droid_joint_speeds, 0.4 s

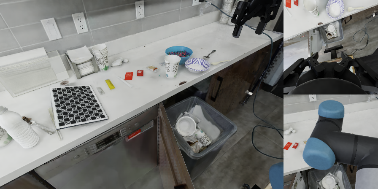R joints -208 -102 93 -80 -89 -11, 415 -63 310, -2 4 -100, -28 -96 -3, 85. Camera 158 505 507, 66 -37 -65, -53 -85 -6

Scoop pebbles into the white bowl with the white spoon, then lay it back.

[-0.13, 0.44, -0.22, -0.20, 0.03, -0.97, 0.00]
